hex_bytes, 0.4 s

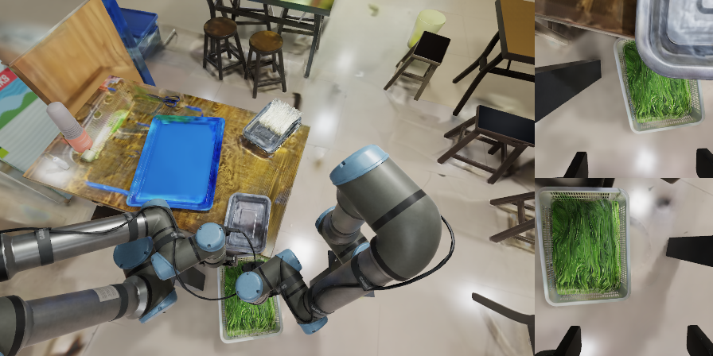R -2 1075 71, 14 99 2, 98 -14 11, 87. L -172 999 166, -8 99 -6, 100 8 -4, 87. Camera 1755, 1 88 47, 100 -1 0

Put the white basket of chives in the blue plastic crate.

50A68BC137799B783E00780080080080080080000E
